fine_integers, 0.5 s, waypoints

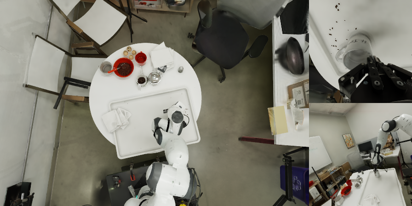R 544 -298 97, 23 -4 -97, 17 99 0, 7. Camera 419 -137 1506, 14 -4 -99, -23 -97 0
54371,-29812,9730,2501,28931,-254,714

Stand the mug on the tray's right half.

55780,-29901,9312,1930,28734,-237,466
